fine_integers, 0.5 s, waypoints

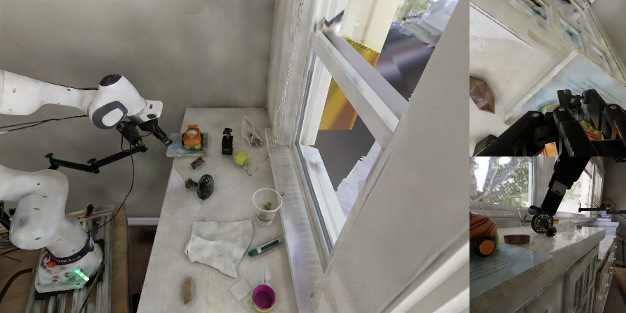R 375 286 87, 37 13 -92, -38 92 -2, 25. Camera 375 -617 753, 24 71 -66, 95 -32 0
37541,28566,8733,-5381,26910,745,2476

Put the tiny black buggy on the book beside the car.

38326,32149,9118,-5360,26634,1153,37
